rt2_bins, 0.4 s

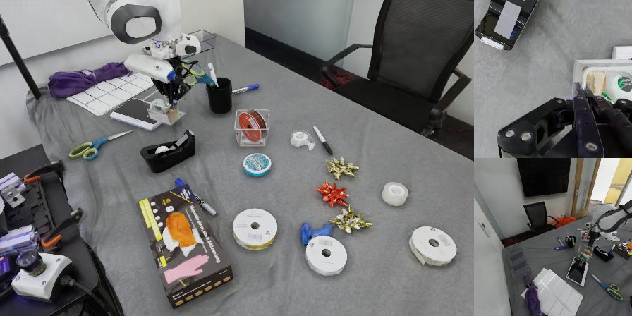R 555 70 108, -6 10 -99, -40 91 11, 3. Camera 265 -721 615, 40 62 -67, 81 -58 -6

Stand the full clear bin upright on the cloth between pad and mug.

0 155 107 125 129 128 128 255
